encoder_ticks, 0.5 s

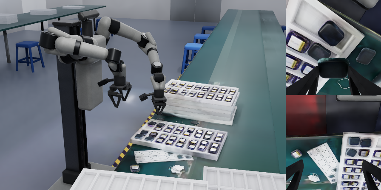R joints -26 107 -15 -139 -22 -60 -59, 296 -263 239, 0 -1 -100, 0 100 -1, 89. L joints -62 32 -78 -99 -26 1 -70, 400 21 93, 0 -1 -100, -50 86 0, 43. Camera 930 -1647 828, -33 88 -34, 94 35 0
1757,3262,1878,472,1798,1368,1382,89,1347,2415,1157,917,1747,2064,1249,43

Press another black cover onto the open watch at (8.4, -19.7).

1757,3262,1878,472,1798,1368,1382,89,1359,2279,1209,1070,1670,1802,1228,41
